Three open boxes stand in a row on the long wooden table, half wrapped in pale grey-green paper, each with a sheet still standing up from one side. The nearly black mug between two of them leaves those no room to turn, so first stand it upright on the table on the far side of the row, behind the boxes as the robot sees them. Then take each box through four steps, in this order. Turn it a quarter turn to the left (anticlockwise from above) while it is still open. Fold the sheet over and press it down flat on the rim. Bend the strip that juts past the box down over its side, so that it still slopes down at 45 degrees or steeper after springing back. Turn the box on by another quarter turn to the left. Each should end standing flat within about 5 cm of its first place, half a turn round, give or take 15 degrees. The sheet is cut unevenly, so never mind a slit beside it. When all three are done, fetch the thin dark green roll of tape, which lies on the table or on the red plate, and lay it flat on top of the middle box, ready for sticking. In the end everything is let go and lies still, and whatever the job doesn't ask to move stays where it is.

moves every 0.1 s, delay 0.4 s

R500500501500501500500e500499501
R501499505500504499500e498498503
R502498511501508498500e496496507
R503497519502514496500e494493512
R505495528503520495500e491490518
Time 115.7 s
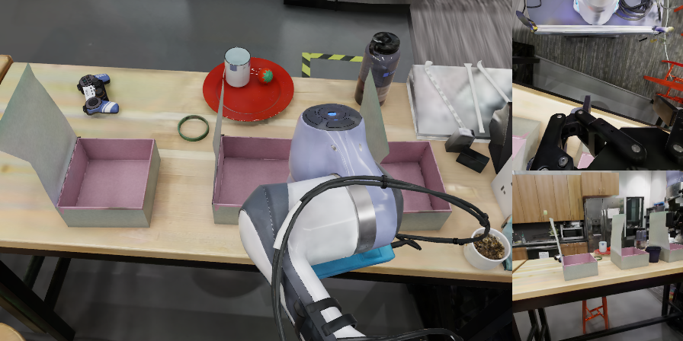C554 R523688329498599484404494473088e556627225

R508494536503525494500e488487524
R510494543503529493500e486485529
R511495548504532492500e485483534
R512495553504535491500e484483539
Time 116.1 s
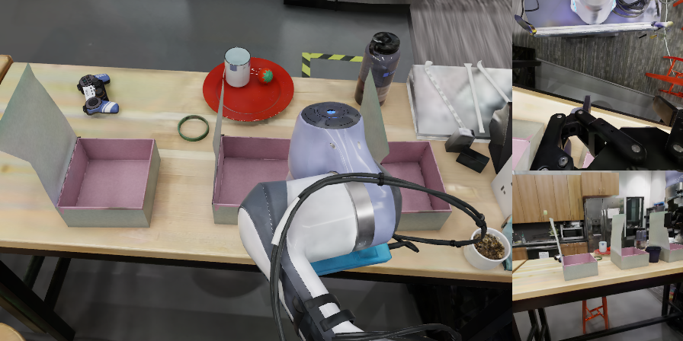C554 R523688331498599484402495480088e555627227

R513496556504538491500e484483542
R515497559505540491500e484484545
R516498562506541491500e484485548
R517499563506542491500e485487549
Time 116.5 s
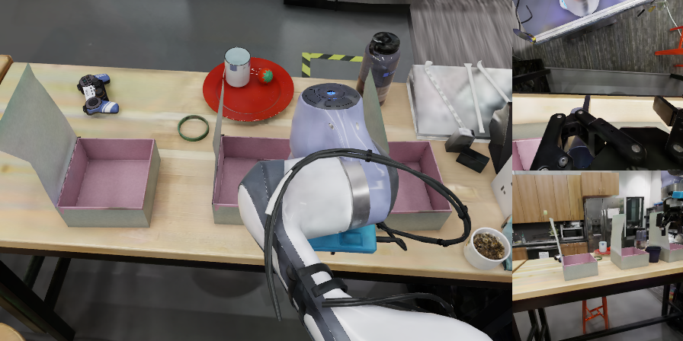C554 R525687341500599488400501509088e552623233

R517501563506542491500e485489551
R518502563507542492500e486491551
R518504563507541493500e488494551
R518506561507540493500e489496550
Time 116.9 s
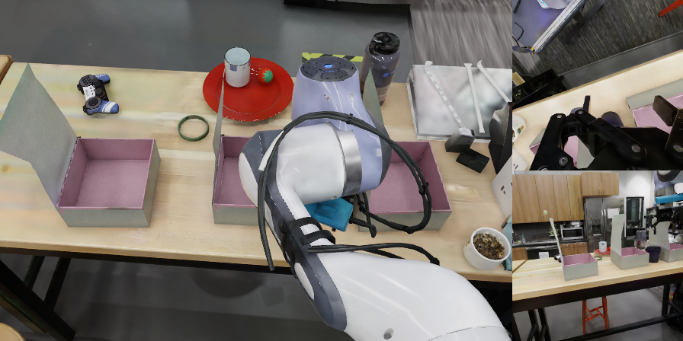C554 R529687357504600492412507547088e549619244

R518506558507538494500e490498548
R518507555507536494500e492500545
R517507550507533495500e493501541
R515507546507529495500e495502537
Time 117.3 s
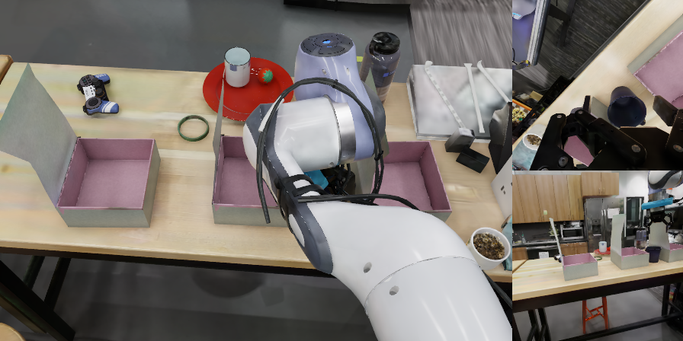C554 R533688373508600496440508580088e545617257

R514506540507526496500e496503532
R512504534506521497500e497503527
R510503527505517497500e497503521
R508500520504512498500e498502515
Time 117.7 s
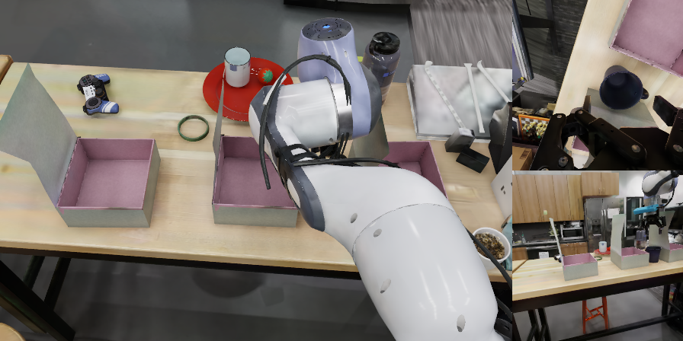C554 R538691388512599499473504596088e544616269

R506498513503507498500e499501509
R504497509502504499500
R503497506502502499500
R503497505
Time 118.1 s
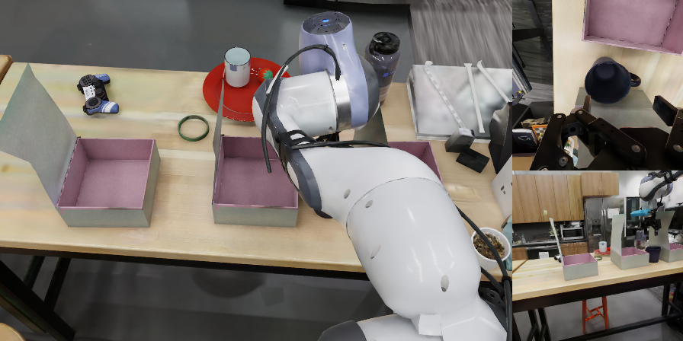C554 R541694396514599501493500600088e543617276

R503497505
R503497504
R503498504
R502499503
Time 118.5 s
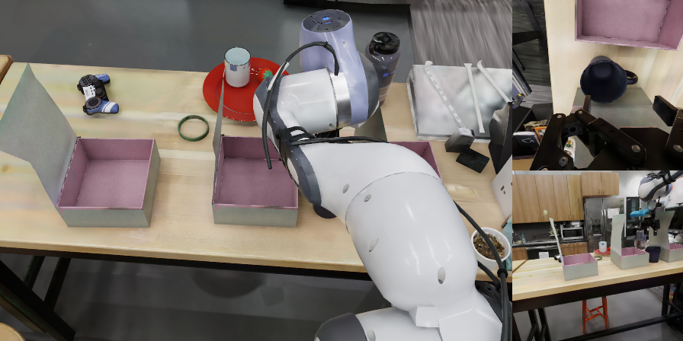C554 R542694398515599502496499600088e543617278

hold
hold
hold
hold
hold
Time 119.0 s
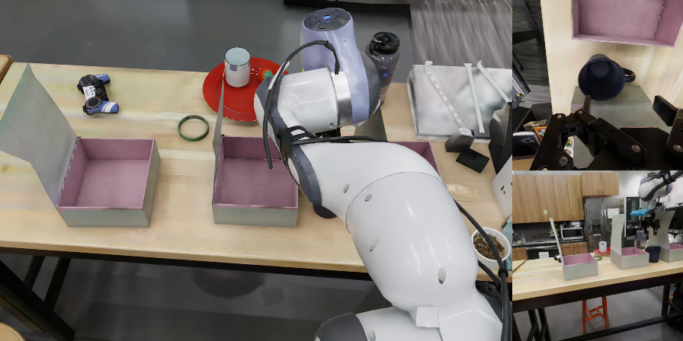C554 R543693399515599503497498600088e543617278

hold
R498505492502508501460
R496511485505515502460
R495516477507521503460
R494519469508523504462
R494518464509524505471
R494517462509524505481
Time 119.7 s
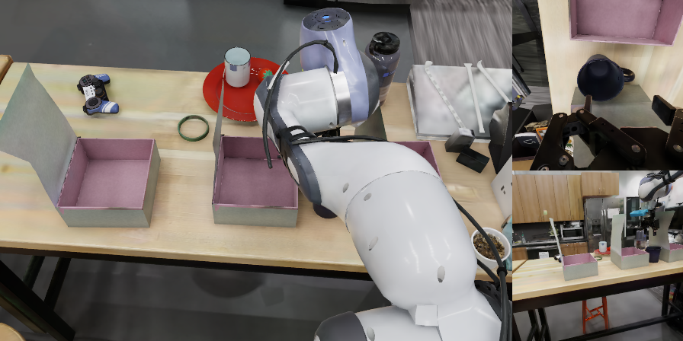C554 R543693399515599503499497600086e543617278

R494519461509525506490
R494522461509525507500
R495529466508522507500
R496534471507518507500
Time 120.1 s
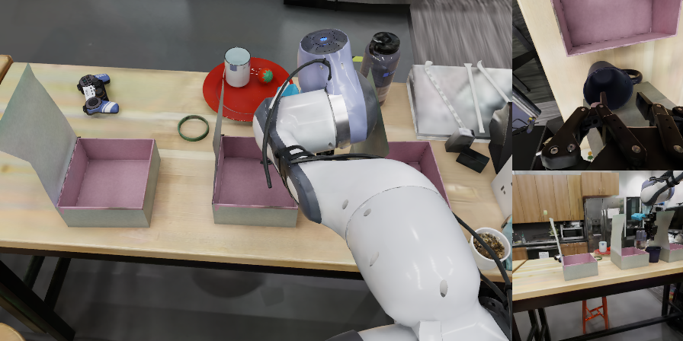C554 R541699395514599507525490596043e543617272

R498534479505512506500
R499532486503507504500
R499528491502503503500
R499524494501502503500
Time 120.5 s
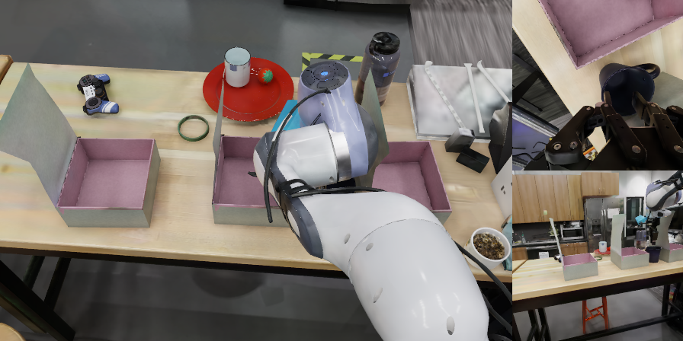C554 R540706388513598512547483587037e543616264

R499516495500501503462
R499509496500501502462
R498503497500501502465
R498500496501501502474
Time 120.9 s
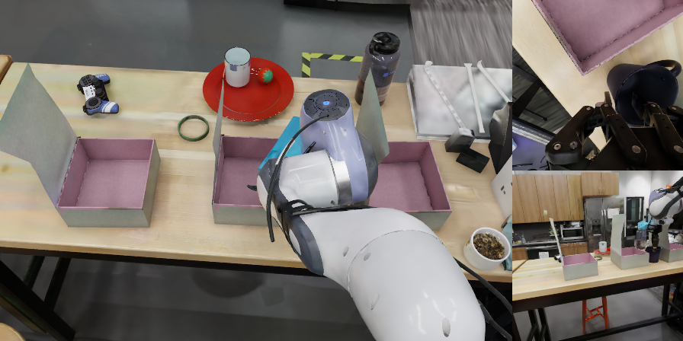C554 R540714386512598514554482583037e543616262

R498499496501501502484
R498498496500501502492
R498488496501501502492
R498479496501501502492
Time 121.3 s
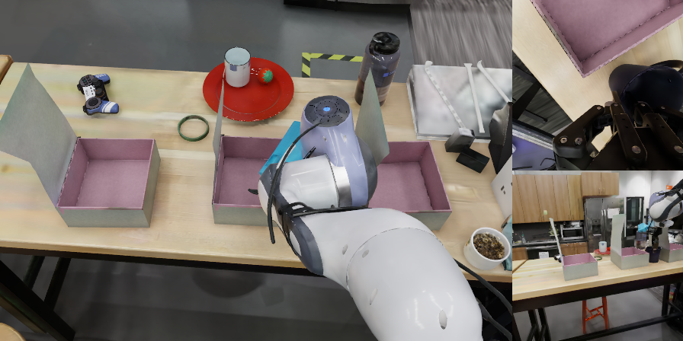C554 R540717385511598514554482582012e543616263

R498470496
R498463496
R498468494
R497477494
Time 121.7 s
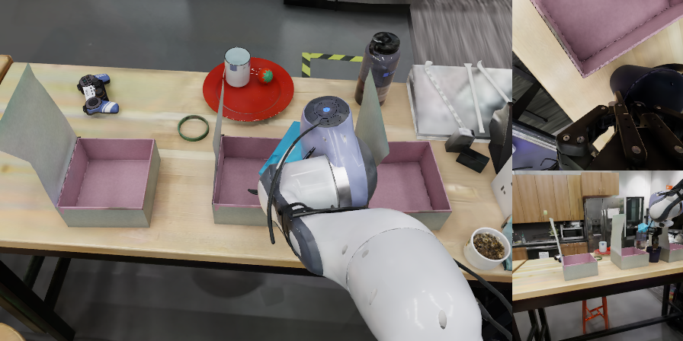C554 R540717385511598514554482582008e543616263

R497486493
R496491493
R496492493
R496492493
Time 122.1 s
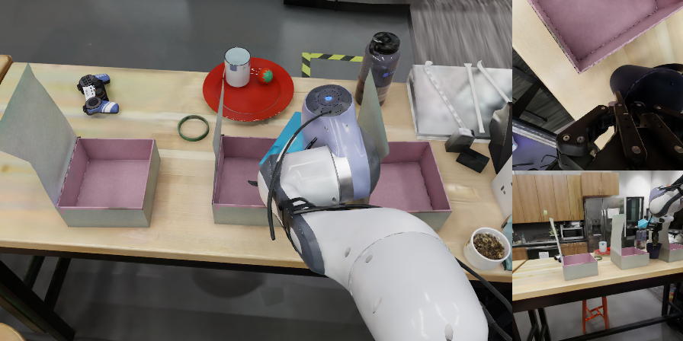C554 R541711386512598515555481582008e543616261

R497492494
R498493496
R499495497
R499498499
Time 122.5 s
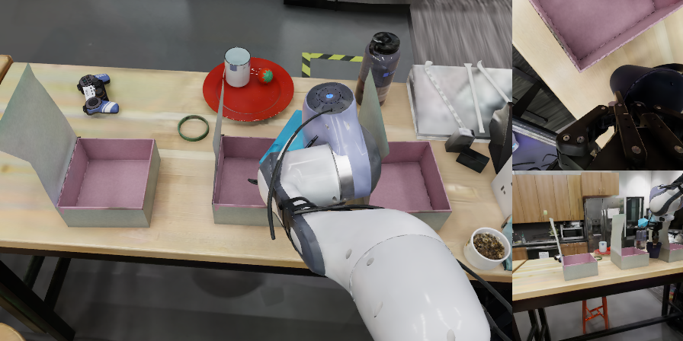C554 R540710386511598515555482581008e543616260

hold
R500502500
R500503501
R500503501
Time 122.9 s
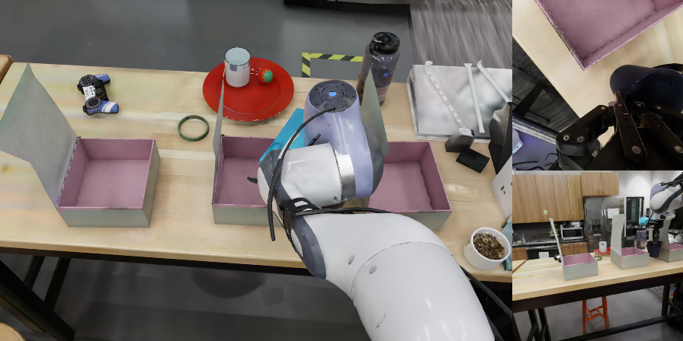C554 R540707384510598515556482581008e543617258

R500502501
R500502501
R500502501
R500502501
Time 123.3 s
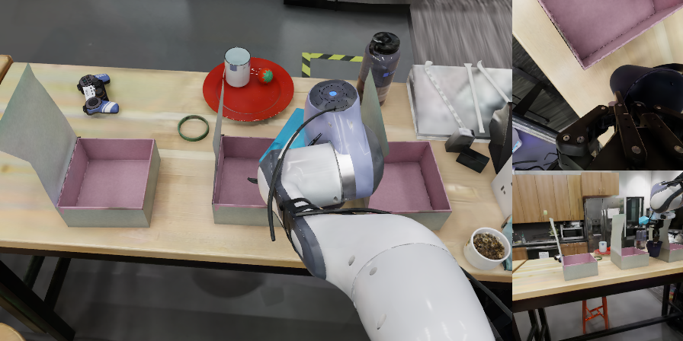C554 R540707384510598515555482582008e543617258

R500502501
hold
hold
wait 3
R496491512501499498492
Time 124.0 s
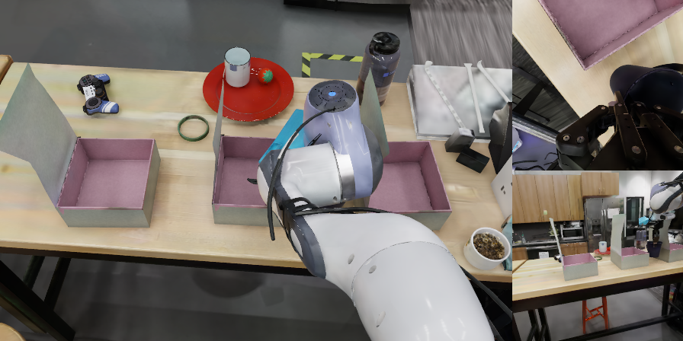C554 R540708384510598514555483582008e543617259

R492483524502498496492
R490477536502498494492
R491475543502499493492
R494479547500500493492
R496482550500501493492
R498487552499502494492
R500489554499503494492
R501493554498503495492
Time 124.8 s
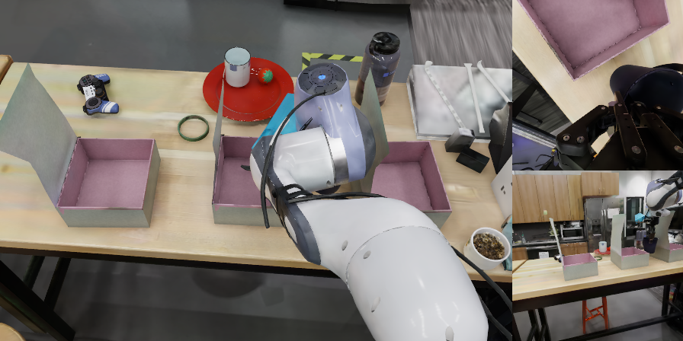C554 R537702393512598518551478583008e542616264

R501494555498503496492
R501497555498503498492
R501498556498503498492
R502500556498503499492
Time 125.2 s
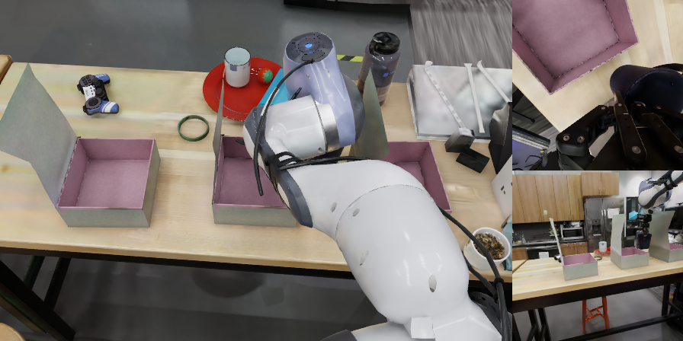C554 R536697406515597519550476583008e542617276

R503501556497502500492
R505503556498502500492
R506504556498502501492
R507507555498501502492
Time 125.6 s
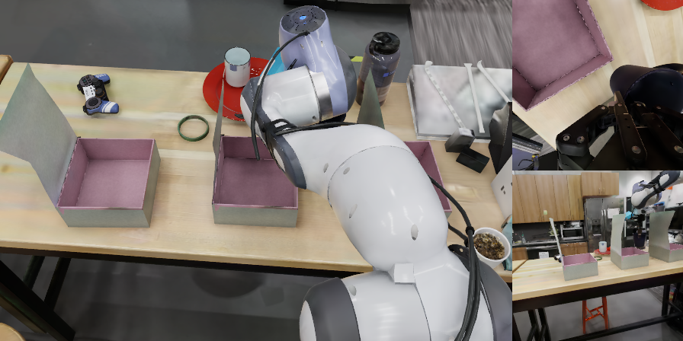C554 R535697421516597518550477583008e541621290

R508509555498501503492
R509514553498501503492
R510518552498501504492
R509524546498501504492
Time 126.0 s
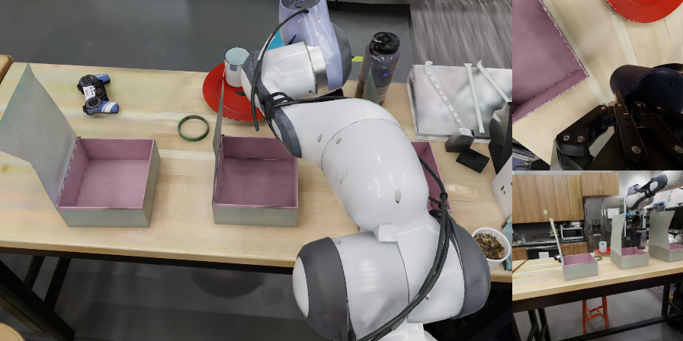C554 R535698435515597517552478582008e540627305

R508528541498501504492
R507529530498501503492
R505528521498501502492
R504524512
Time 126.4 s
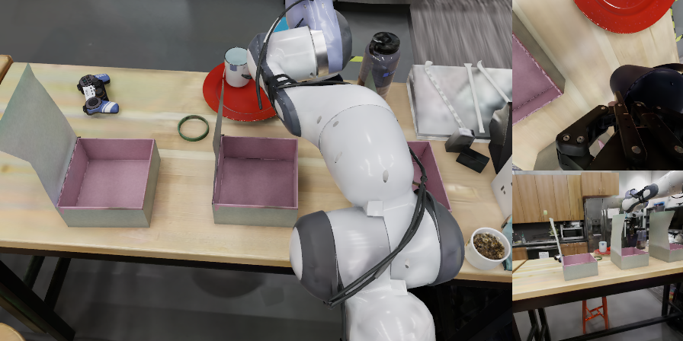C554 R538702449513598516553480582008e541637319

R503520507
R503515504
R503512503
R503508503
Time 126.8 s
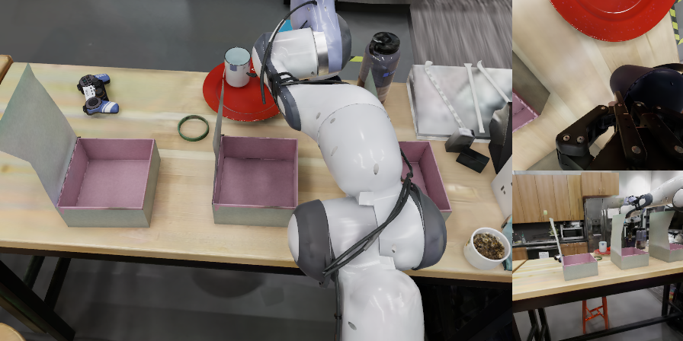C554 R539710457511598515554481582008e541646327

R503505502
R503503501501501501534
R503502501501501501534
R503502500501501501533
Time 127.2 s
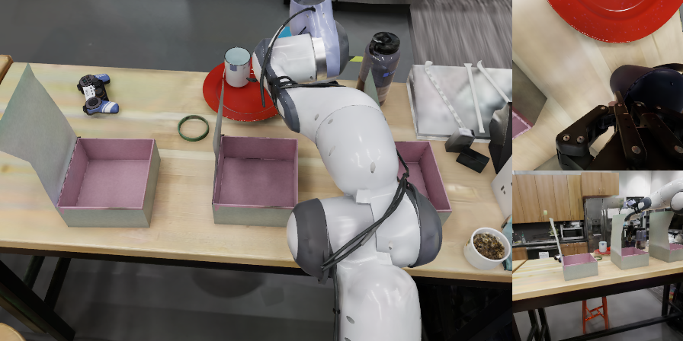C554 R539716458511599513554483582008e541649330

R503503498500501501524
R502503497499501501516
R501504496499500501507
R499503496
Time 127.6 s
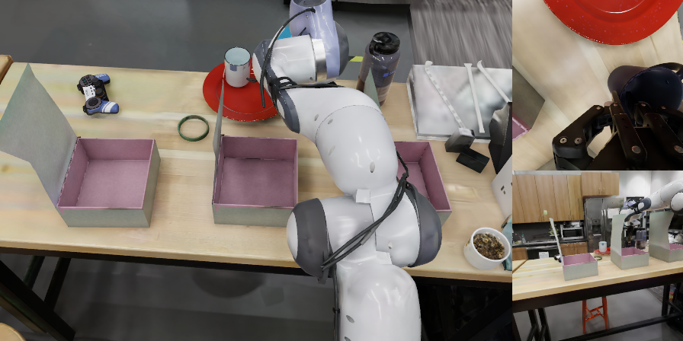C554 R539717459511598515554482582022e541649330

R499503497
R498501498
R498499498
R499498499
